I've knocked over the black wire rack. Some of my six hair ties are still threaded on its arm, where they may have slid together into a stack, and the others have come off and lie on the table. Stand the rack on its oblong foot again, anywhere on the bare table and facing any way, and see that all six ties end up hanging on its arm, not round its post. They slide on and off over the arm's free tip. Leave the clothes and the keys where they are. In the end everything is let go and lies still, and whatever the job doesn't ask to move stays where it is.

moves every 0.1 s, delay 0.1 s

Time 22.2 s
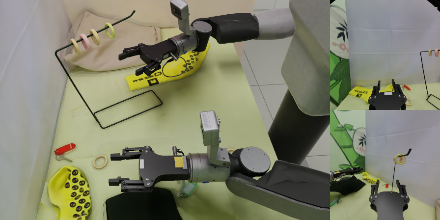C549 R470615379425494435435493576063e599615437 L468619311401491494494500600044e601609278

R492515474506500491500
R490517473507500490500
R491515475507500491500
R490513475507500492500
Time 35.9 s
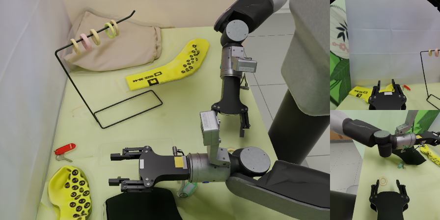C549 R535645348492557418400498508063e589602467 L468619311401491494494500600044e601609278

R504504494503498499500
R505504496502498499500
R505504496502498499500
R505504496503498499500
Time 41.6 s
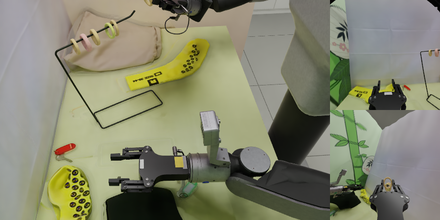C549 R484580402445454430431476569030e595598470 L468619311401491494494500600044e601609278

R479510484
R481508486
R488505492
R490504494
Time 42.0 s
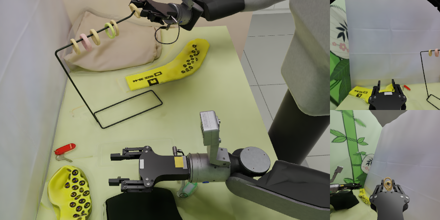C549 R477584397445454430431477569030e589603465 L468619311401491494494500600044e601609278

R489506494
R490506494
R492504494
R493503495
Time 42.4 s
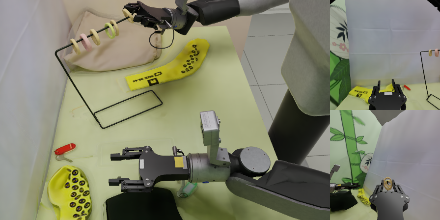C549 R473586395445454430431477569030e585605463 L468619311401491494494500600044e601609278

R494503495
R494503495
R494503495
R494503496
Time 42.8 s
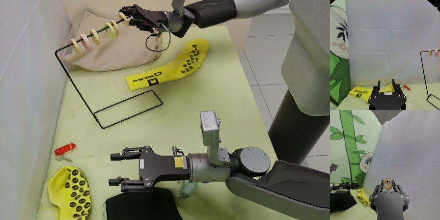C549 R471587393445454430431477569030e583607461 L468619311401491494494500600044e601609278

R497502497
R499501498
hold
hold
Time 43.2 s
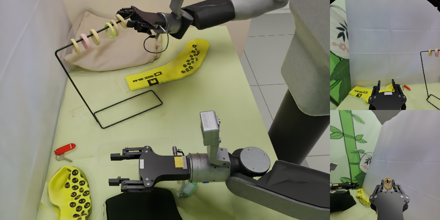C549 R470587392445454430431477569030e582607460 L468619311401491494494500600044e601609278

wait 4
R500500500500500500533
R500500500500500500533
R500500500500500500521
R500500500500500500505
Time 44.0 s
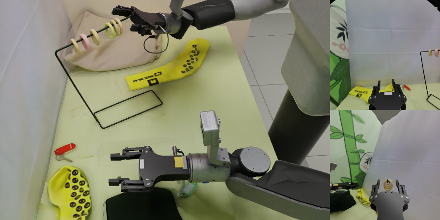C549 R470587392445454430431477569063e582607460 L468619311401491494494500600044e601609278

hold
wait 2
R508508510
R517515519
R512514514
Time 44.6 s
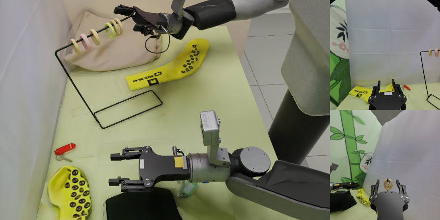C549 R473590396446453430431477569063e584606461 L468619311401491494494500600044e601609278

R511512512
R514510514
R514512515
R508507509
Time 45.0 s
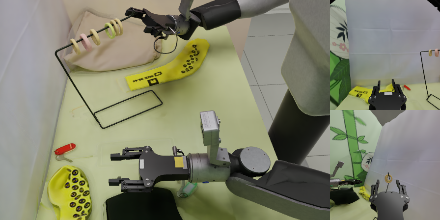C549 R478594401446454430431477569063e588604464 L468619311401491494494500600044e601609278

R507503507
R509500507e510499500
R510499507e511499499
R508499506
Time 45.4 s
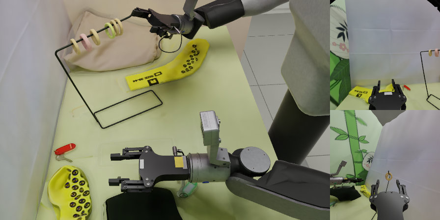C549 R481595403445454430431477569063e591603465 L468619311401491494494500600044e601609278

R507499505
R507499504
R507498505
R507498505
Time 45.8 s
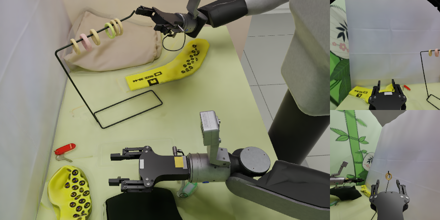C549 R484595405445454430431477569063e594603465 L468619311401491494494500600044e601609278

R505499502e506502497
R503499500e504503495
hold
hold
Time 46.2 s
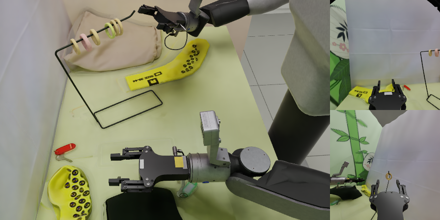C549 R485594406445454430431477569063e595603465 L468619311401491494494500600044e601609278

hold
hold
hold
hold
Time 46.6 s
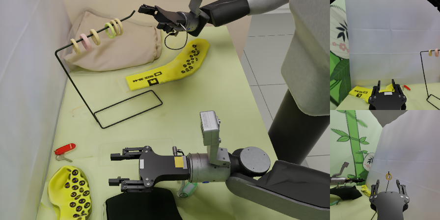C549 R485594406445454430431477569063e596603465 L468619311401491494494500600044e601609278

hold
hold
hold
hold
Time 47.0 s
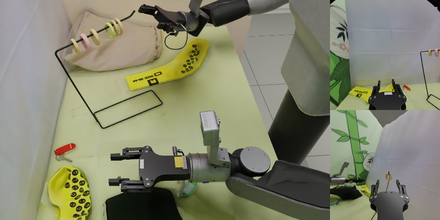C549 R485594406445454430431477569063e596603465 L468619311401491494494500600044e601609278

hold
hold
hold
hold
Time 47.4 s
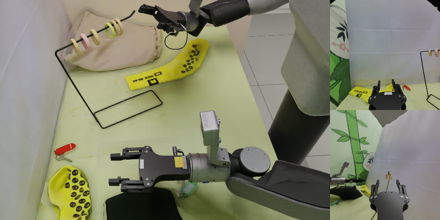C549 R485594406445454430431477569063e596603465 L468619311401491494494500600044e601609278

done
